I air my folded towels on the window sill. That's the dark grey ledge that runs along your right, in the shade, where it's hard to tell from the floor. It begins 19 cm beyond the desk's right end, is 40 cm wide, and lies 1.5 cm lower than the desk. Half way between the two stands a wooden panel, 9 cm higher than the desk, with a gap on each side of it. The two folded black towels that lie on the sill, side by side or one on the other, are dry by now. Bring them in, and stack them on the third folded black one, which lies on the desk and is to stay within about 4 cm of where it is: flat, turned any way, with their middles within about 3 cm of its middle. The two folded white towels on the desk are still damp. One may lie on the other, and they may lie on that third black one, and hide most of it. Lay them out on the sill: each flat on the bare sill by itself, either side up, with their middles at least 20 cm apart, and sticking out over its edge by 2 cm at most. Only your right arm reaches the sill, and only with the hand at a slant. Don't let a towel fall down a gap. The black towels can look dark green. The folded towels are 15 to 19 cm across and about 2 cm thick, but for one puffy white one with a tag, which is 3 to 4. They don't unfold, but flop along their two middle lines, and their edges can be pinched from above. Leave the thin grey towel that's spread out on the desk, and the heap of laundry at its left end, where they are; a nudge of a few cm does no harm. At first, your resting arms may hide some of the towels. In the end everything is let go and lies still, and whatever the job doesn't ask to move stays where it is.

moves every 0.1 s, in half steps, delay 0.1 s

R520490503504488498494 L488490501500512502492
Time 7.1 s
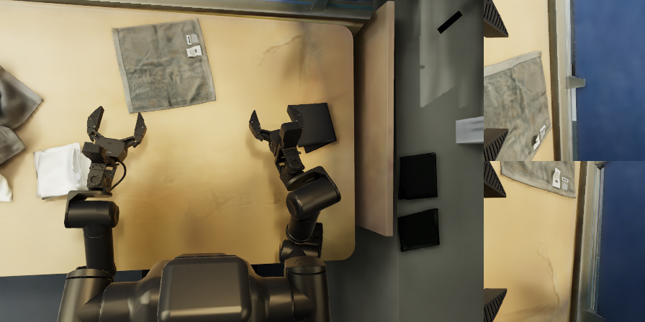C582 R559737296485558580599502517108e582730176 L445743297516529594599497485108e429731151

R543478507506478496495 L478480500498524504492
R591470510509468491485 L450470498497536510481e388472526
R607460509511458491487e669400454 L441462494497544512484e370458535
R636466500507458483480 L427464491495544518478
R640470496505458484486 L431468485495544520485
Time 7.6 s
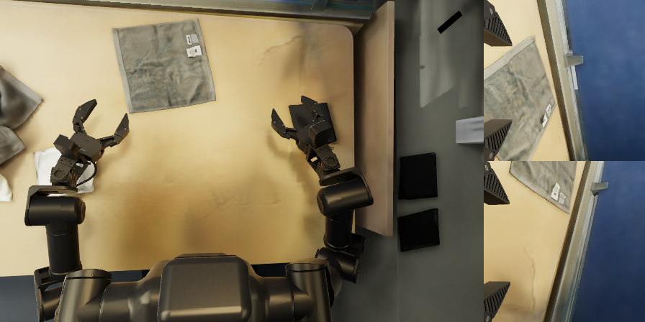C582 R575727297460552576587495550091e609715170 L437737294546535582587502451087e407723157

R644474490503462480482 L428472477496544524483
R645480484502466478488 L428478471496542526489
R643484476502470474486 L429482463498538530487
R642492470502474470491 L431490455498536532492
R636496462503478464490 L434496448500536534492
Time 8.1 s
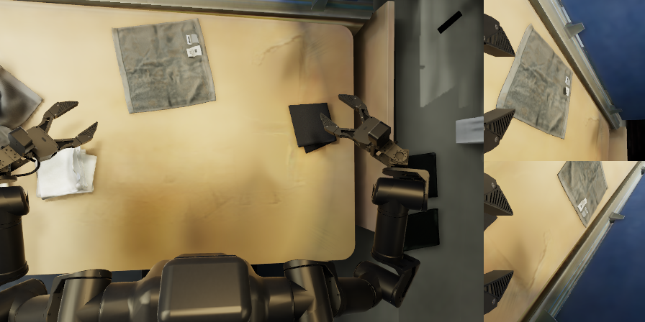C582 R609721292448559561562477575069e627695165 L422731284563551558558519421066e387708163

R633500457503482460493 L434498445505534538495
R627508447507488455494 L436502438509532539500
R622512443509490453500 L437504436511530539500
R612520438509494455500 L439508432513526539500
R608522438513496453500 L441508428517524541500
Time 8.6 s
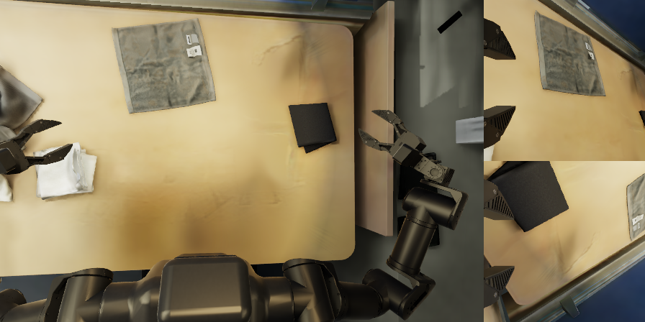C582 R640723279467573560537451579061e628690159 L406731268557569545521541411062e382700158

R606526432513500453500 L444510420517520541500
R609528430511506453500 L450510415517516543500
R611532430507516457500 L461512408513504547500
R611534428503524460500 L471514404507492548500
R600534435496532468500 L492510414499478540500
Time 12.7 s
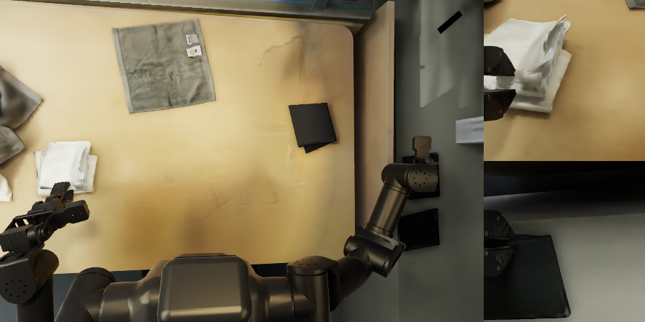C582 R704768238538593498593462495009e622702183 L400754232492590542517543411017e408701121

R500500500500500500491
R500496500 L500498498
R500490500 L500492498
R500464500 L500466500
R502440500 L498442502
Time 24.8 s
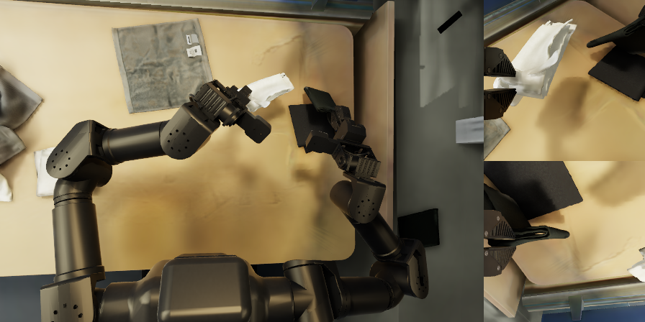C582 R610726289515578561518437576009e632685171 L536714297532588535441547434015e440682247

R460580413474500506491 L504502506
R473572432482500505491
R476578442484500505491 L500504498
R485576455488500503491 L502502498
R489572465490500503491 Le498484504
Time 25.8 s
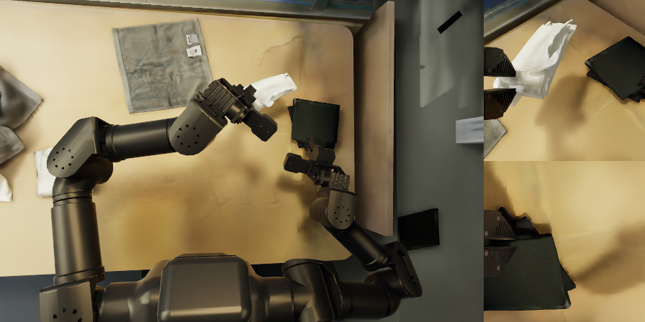C582 R600756267510590543521456587009e630689164 L538714298531589535441546434015e442676249

hold
hold
hold
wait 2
L498530496496500502490
L496562494494500504490
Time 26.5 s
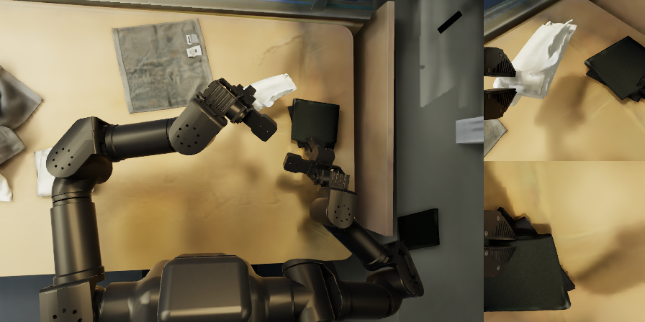C582 R600757267510590543521456587009e630688165 L538716298531589534441546434015e442678248

L489606487491500509490
L487628485489500511490
L480622465491500509490
L476602448492500507490
L472572422492500505490
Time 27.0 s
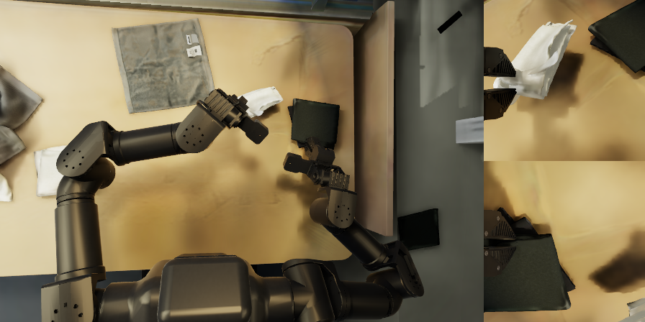C582 R600757267510590543521456587009e630688165 L534742292525593528438537431015e440687245

L471550408494500504490
L473538398496502502490
L474536394496504502490
L477532397494504502490
L479528401
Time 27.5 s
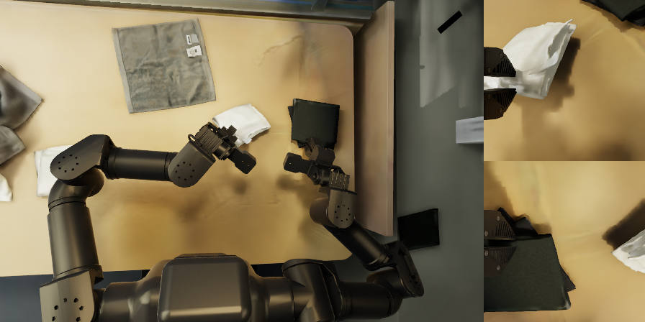C582 R600757267510590543521456587009e630688165 L527752269523594525438534430015e432694242

L479526405496502504490
L479526403492502507490
L482522421490502507490
L486520439489502509490
L494510468492500507490
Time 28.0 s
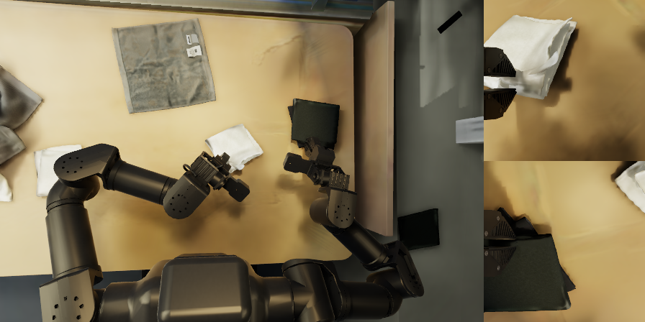C582 R600757267510590543521456587009e630688165 L521757249518596520436526428015e431697240

L499504488
L498502496
L498502496
L500502496
L500502496
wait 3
R500500500500500500531 L500502498500502500526
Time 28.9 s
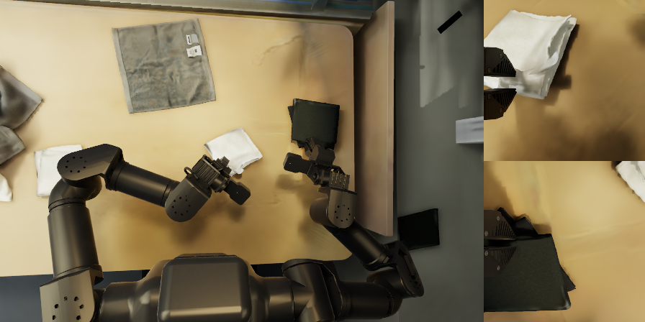C582 R600757267510590543521456587009e630688165 L521757248517597519436525427015e432697240

R500500500500500500531 L500502498500502500526
R500500500500500500526 L500500502502500500523
R500500498500500500511 L500498504502500500510
R500500498
R498500500
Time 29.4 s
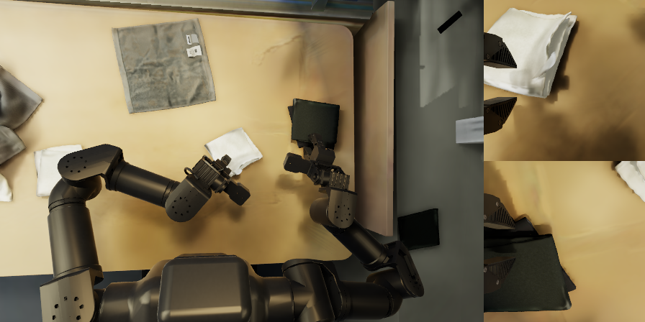C582 R600757267510590543521456587039e630688165 L521758247516597518435524428040e432697240

hold
hold
R497466492 L496470496
R495436484 L491444491
R487432491515494513505 L458438495500498504506
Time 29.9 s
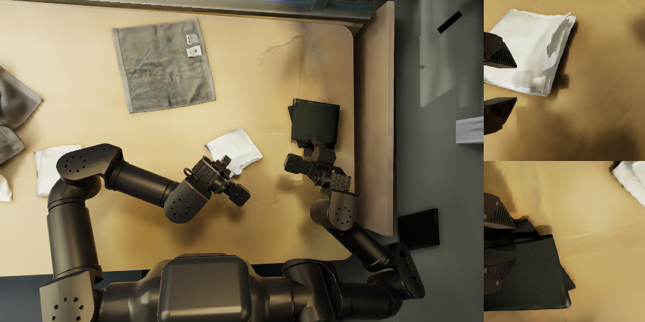C582 R600751265510590542522456587039e628689159 L520753246516597518435524428040e429694241

R482446495528488524505 L422448498501494508506
R483476493532490532511 L392476506499492512512
R476492504536490532509 L378500507497492516509e411446490
R453508515535484520513 L368508507495490516511e402446477
R428516525536478505509 L371500513495490514507
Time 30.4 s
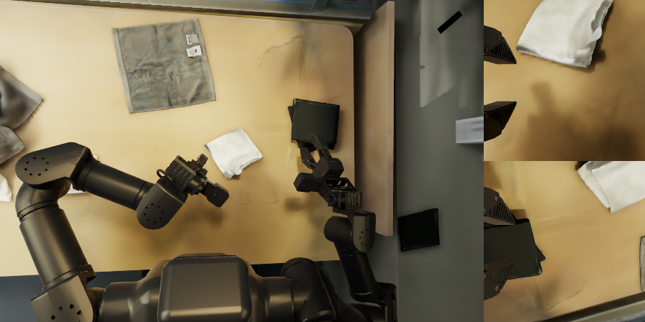C582 R591743268485574566522438575051e618695139 L497747247505599516437516424052e415684240

R414524528527474482507 L372500511491490513507
R416530526515478463500 L372498511491488511500
R405514523511474457500 L373494515489486509500e402460425
R399510511507472457500 L373492515488486507500e412456420
R388502478489470465500 L373488519494482504500
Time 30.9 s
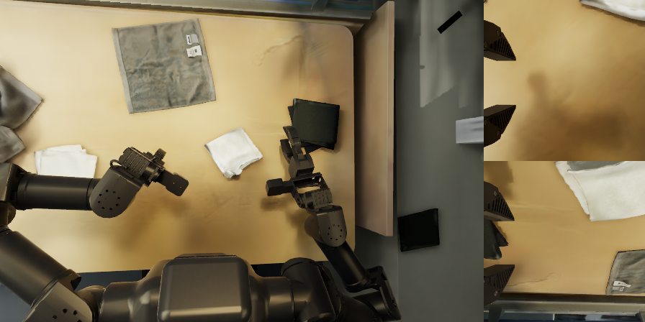C582 R571747275489564576484423562059e620698149 L460747249493600506445501417059e388674221

R372494449476466472500 L372490509494480502500
R381476430469468484500 L373492495498476498500
R392472417459474493500 L373492485504470494500
R412464420460478497500 L377492469511466491500
R421462425462480501500 L381492460517464489500
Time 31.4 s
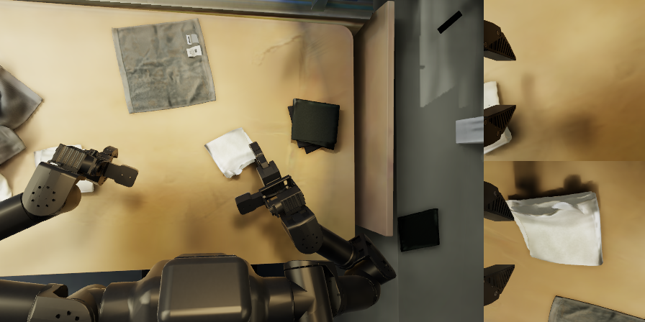C582 R546746257485586549458449575059e621704167 L430745248494600504463502407059e373667192

R444472446472486502500 L394492445521462488500
R458476467482490503500 L400492441523460490500
R479488483490494501500e501496544 L420496440523464490500e544452326
R490494499e516482535 L430498445524466492500e560452349
L449498453518474497500
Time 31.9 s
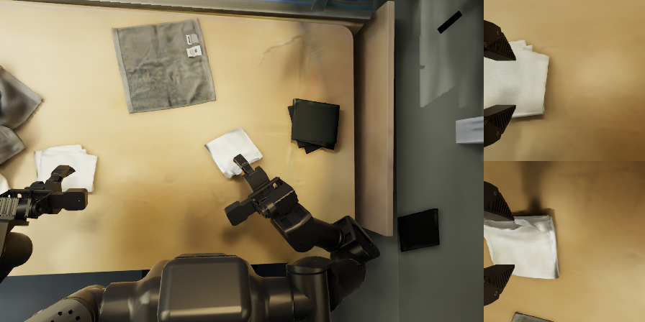C582 R536741246481594530451465580059e615711179 L403743235499596527499527404059e375658145

L468500466512482497500
L489502483506492500500
Re507490512 L495502492
Re507490512
hold
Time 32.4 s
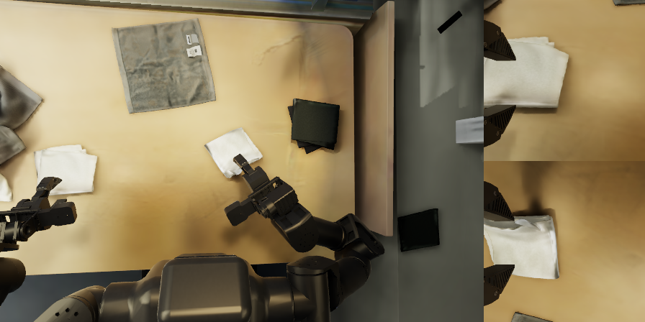C582 R536741246481594530451465580059e617709181 L399743230497594533507533406059e382654132

hold
hold
R498530498 L500532498
R496560498500502500500 L502560498
R499584490 L505578492496502498500
R497588488496502498500 L505582490
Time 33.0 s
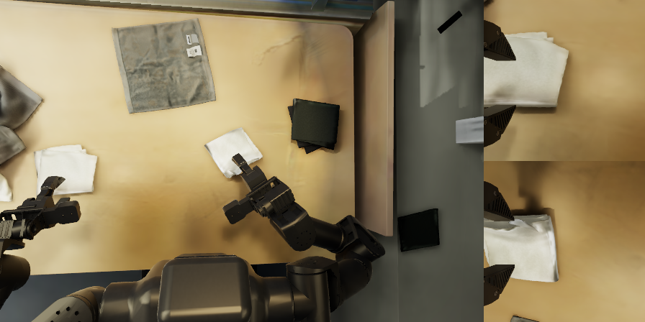C582 R535750246481593531452463579059e617709179 L400752231498594534506534406060e380655135

R501570490e503496490 L501566490
R502550494e506494498 L501548490e484498531
R504524498500500498460 L500524496498500500460e491494519
R502510498500500500460 L500510496498500500460
R502502500500500500460 L498502500500500500460
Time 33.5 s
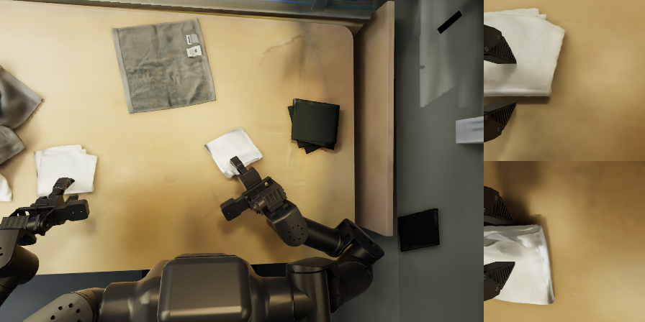C582 R534760245481593530452464580033e618708176 L400762230498595532506532406033e377656142

R504502498500502498467 L498500500500500500467
R504502500500502498478 L498500500500500500478
R500506498498500500488 L500500500500500500490
R502506498498500500489 L500500500500500500491
R502506498498500500489 L500500500500500500492
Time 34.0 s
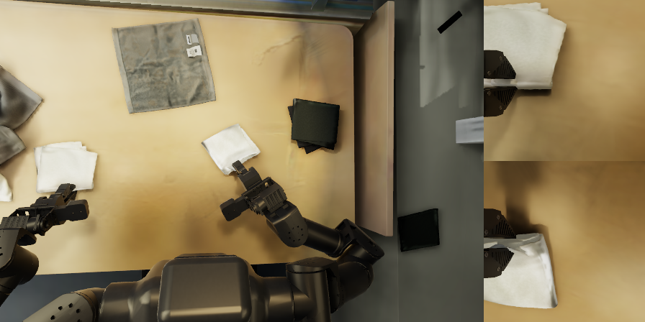C582 R535760246482593531452464580012e618708176 L400762229498595532506532406009e377655142

R502506498 L500500500500500500492
R502500498 L500494500
R502496498 L500490500
R502470500 L500466502
R502448500 L500444502
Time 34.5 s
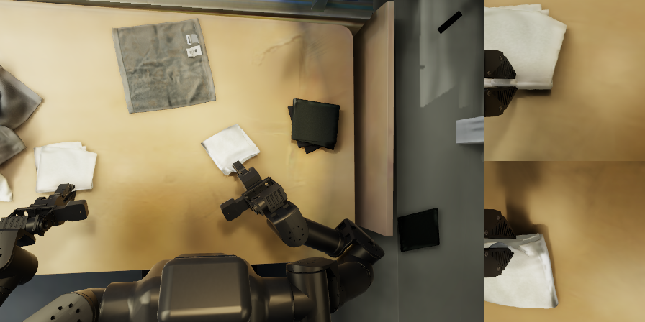C582 R535758244482594529452466581010e618707178 L400760229498595531506531405010e378655140

R505414514504496500491 L501408512498504500491
R509392519504494502491 L503386516496506500491
R519382539506488502491e541438563 L504374534494510502491e500482504
R527382548508482501491e554410560 L505374538490514501491e482486533
R536390558512482501491 L503384542488516503491
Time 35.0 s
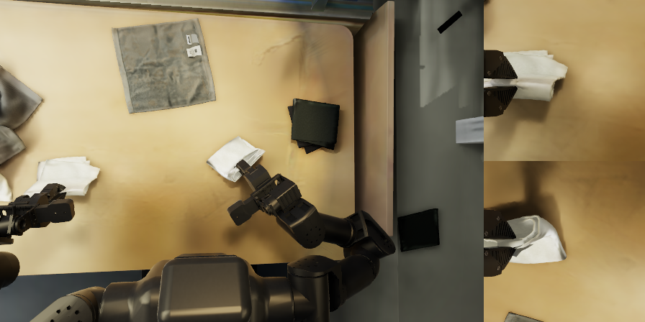C582 R537734248477594526444466576009e623700186 L402734232502597522500522403010e379652139

R536402556510484501491 L499394540488514505491
R531428546508490499491 L502420534492510503491
R523446537506492500491e525440510 L500442528496506502491
R511474517e521450507 L499470514
R513488513 L500488506
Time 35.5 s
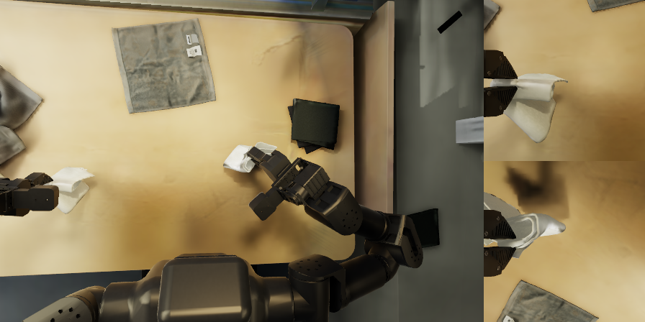C582 R542719256473592527437462568009e629687191 L402717238501599514492514401010e374653149

hold
hold
hold
hold
hold
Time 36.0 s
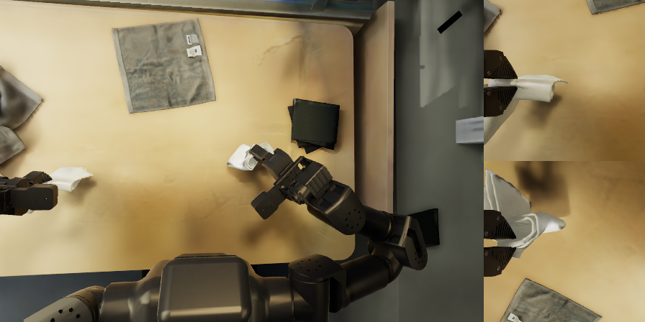C582 R543718257473592528437461567009e630684191 L402716238501599515492515401010e374653150

hold
hold
hold
hold
hold
